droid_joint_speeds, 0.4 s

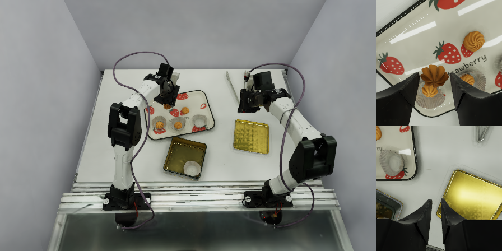R joints 10 89 75 -42 -9 8, 365 -204 168, 51 26 -82, 16 -97 -21, 14. L joints -20 124 106 -47 -1 -2, 465 141 88, 40 -13 -91, -30 -95 0, 47. Camera -169 45 952, 50 -1 -86, -1 -100 0

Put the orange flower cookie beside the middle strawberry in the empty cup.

[0.00, 0.00, 0.00, 0.00, 0.00, 0.00, 0.82, -0.26, 0.07, 0.10, -0.05, -0.09, -0.22, 0.66]
